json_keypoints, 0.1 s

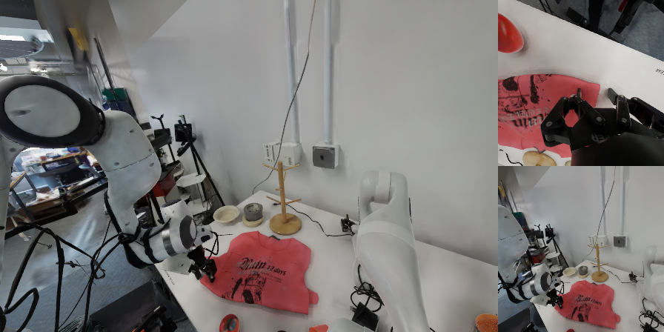R 379 145 12, 7 -10 -99, -53 84 -12, 65. Camera 316 -405 632, 49 80 -35, 81 -56 -15
{"arm": {"points": [369.8, 156.9, 131.1, 400.9, 108.9, 17.4, 356.2, 180.4, 6.7]}}

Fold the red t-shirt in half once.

{"arm": {"points": [369.3, 156.8, 130.3, 390.0, 125.6, 14.1, 366.5, 163.1, 8.5]}}
